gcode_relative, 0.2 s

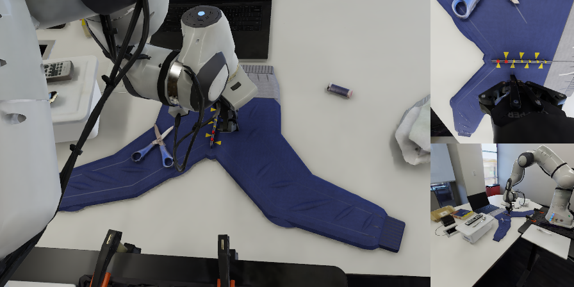R 543 -89 30, -1 -6 -100, 100 -5 0, 1. Camera 4 -199 850, 51 16 -85, 9 -99 -13

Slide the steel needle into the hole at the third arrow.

G91 G1 X0.3 Y2.3 Z0.0 A0.0 B0.0 C0.0 S0.0
